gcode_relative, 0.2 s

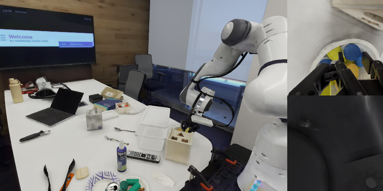R 475 -255 77, 22 20 -95, 57 77 29, 37. Camera -31 578 669, 71 -62 -33, -65 -76 3

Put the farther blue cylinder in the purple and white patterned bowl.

G91 G1 X1.1 Y0.6 Z-4.2 A0.0 B0.0 C0.0 S37.0
